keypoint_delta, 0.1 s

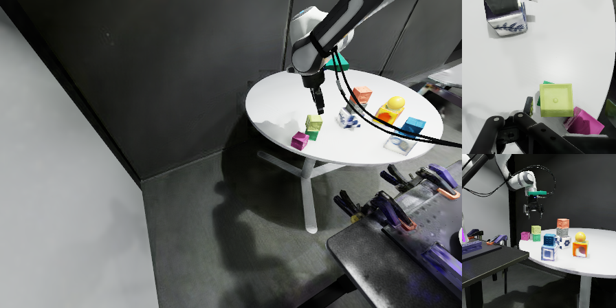R 330 433 669, 38 92 -4, -12 1 -99, 88. Camera 598, -5 71 70, 100 7 0

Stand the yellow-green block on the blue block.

R482512510506496506513495496
